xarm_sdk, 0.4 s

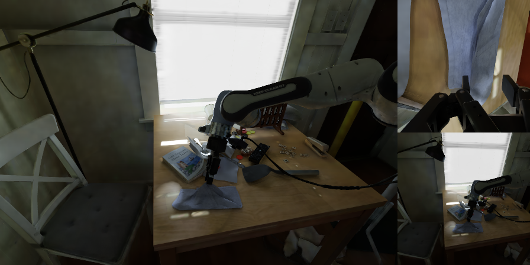R 673 129 66, -24 54 -81, -63 55 55, 46. Camera 354 530 591, 58 -62 -52, -72 -70 3
arm.set_servo_cartesian([673.2, 128.6, 65.8, 145.7, 12.0, -139.5])
arm.set_gripper_position(445)

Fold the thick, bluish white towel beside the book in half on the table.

arm.set_servo_cartesian([659.5, 122.4, 140.4, 163.1, 13.0, -135.8])
arm.set_gripper_position(577)
